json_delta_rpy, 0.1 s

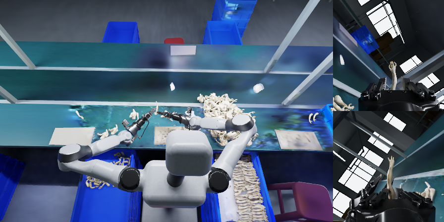R 510 111 213, 27 96 1, 54 -15 -83, 16. L 524 129 235, 76 -65 4, -38 -39 84, 34. Camera -167 40 1332, 52 0 -85, 2 -100 1

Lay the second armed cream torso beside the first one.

{"right": {"grip": 0.00}, "left": {"position": {"x": -9.0, "y": 11.7, "z": -4.9}, "rotation": {"roll": 2.6, "pitch": -0.7, "yaw": -3.3}, "grip": 0.84}}
